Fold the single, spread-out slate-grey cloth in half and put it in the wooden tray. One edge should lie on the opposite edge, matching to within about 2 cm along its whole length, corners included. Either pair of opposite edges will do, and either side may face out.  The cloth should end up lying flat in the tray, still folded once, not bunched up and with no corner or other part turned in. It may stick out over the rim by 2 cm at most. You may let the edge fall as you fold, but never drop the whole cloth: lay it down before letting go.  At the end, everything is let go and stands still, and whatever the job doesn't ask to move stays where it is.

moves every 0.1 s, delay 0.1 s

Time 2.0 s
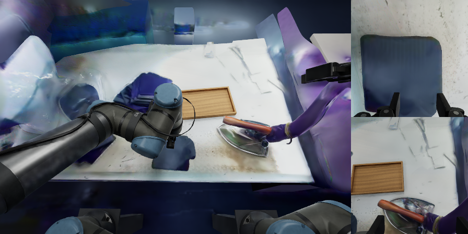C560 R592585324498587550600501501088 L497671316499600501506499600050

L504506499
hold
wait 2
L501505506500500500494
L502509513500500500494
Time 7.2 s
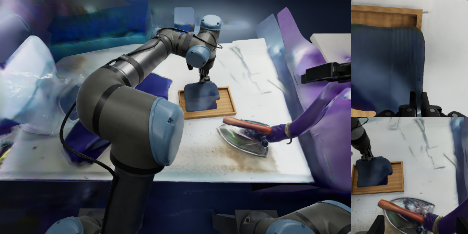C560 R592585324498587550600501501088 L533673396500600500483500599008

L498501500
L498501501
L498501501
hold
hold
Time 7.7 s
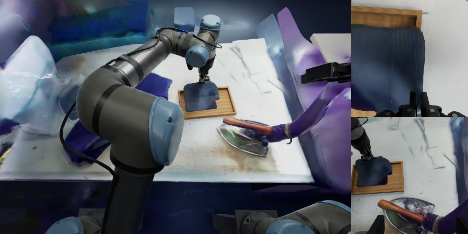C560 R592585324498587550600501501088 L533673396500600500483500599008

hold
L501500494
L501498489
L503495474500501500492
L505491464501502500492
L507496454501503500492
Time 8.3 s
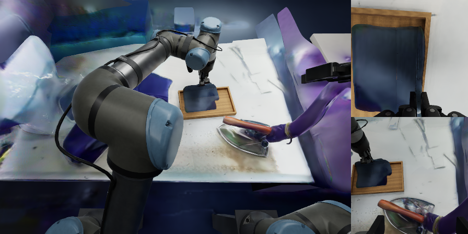C560 R592585324498587550600501501088 L532673392500600499483501599008

L507502454501503500492
L506512455500504500492
L505516458500504500492
L504522466500504500492
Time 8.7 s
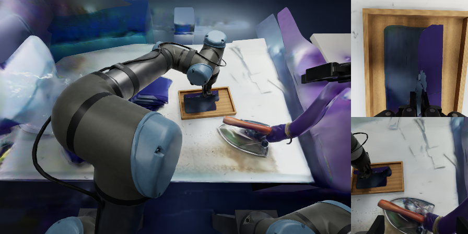C560 R592585324498587550600501501088 L535675374499600499488501599008

L505524473501503499492
L503521483
L503516488
L502506495
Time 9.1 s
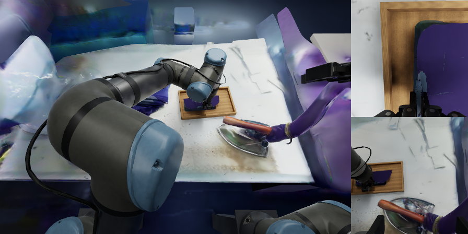C560 R592585324498587550600501501088 L536684365500600499491501600008

L502502497
hold
hold
hold
L501499500500500500521
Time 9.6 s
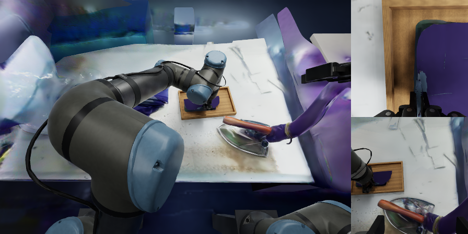C560 R592585324498587550600501501088 L536685364500600500491500600008

L500498500500500500521
L500488501500500500533
L500479501500500500523
L500459505500500500540
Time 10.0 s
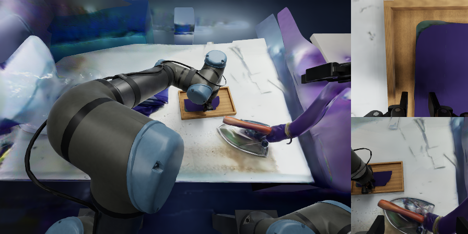C560 R592585324498587550600501501088 L536683364500600499491501600035

L499446508500500500530
L499436513501500500540
L498436516501500500533
L498450515501500500520
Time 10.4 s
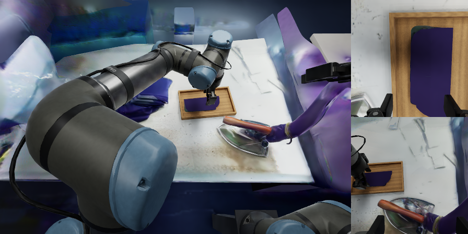C560 R592585324498587550600501501088 L536664366500600499491501600073

L498463512500500500508
L498483506
L499491503
L499499501
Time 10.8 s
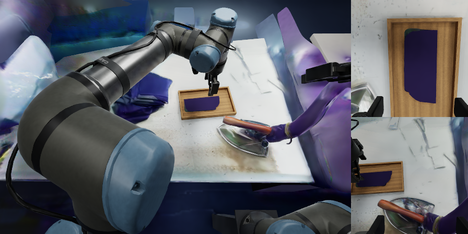C560 R592585324498587550600501501088 L536653370500600500491500600087

hold
hold
hold
hold
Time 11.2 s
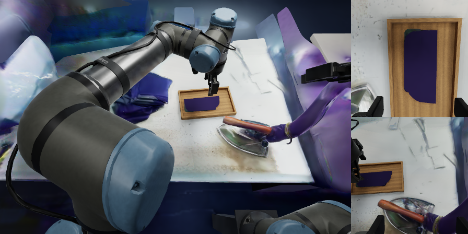C560 R592585324498587550600501501088 L536653370500600500491500600087

hold
hold
hold
hold
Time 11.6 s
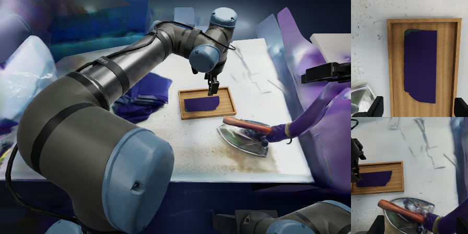C560 R592585324498587550600501501088 L536652370500600500491500600087

hold
hold
hold
hold
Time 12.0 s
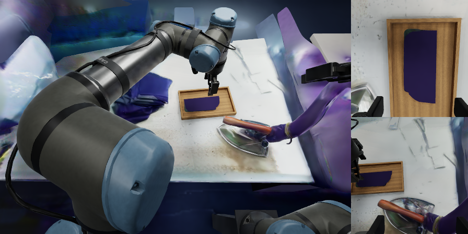C560 R592585324498587550600501501088 L536652370500600500491500600087

done
